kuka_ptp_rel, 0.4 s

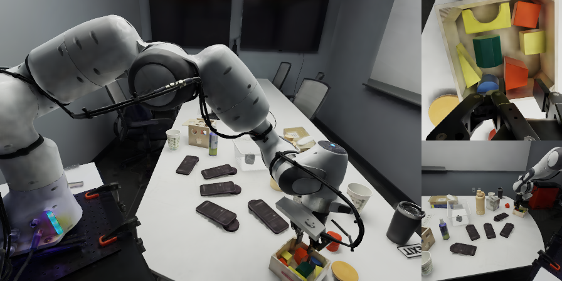R joints -33 64 3 -76 -4 141 -26, 615 -373 70, 1 0 -100, 6 100 0, 39. Camera 83 -608 653, 52 74 -43, 83 -56 3

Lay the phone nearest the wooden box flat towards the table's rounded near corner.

PTP_REL {A1 1.49, A2 -3.47, A3 -0.17, A4 -3.12, A5 0.36, A6 -0.32, A7 1.21}
GRIP(38.9)
